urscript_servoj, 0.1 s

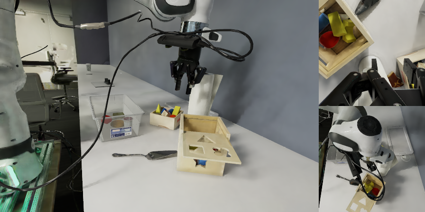R joints -3 6 -15 -104 6 107 -39, 557 -153 227, -3 10 -99, -34 94 11, 45. Camera 217 -640 351, 43 85 -31, 90 -44 4
servoj([-0.0538, 0.0983, -0.2597, -1.8109, 0.1120, 1.8619, -0.6826])
rq_move(123)

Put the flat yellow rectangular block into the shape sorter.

servoj([-0.0008, 0.0175, -0.2129, -1.9080, 0.0648, 1.8923, -0.6223])
rq_move(124)
